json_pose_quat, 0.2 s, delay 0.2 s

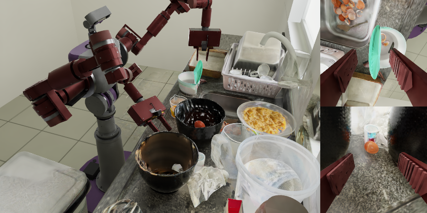R 425 -201 264, 78 -35 -52, -31 -94 16, 60. L 470 303 399, 0 -1 -100, -95 -30 1, 44. Camera 699 -1010 975, -28 78 -56, 94 34 0
{"right": {"position": [0.425, -0.201, 0.264], "rotation": [0.146, 0.865, -0.100, 0.470], "gripper": 0.060}, "left": {"position": [0.470, 0.303, 0.399], "rotation": [0.004, 0.806, -0.592, 0.000], "gripper": 0.044}}

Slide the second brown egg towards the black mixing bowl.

{"right": {"position": [0.471, -0.228, 0.202], "rotation": [0.122, 0.787, -0.115, 0.593]}}
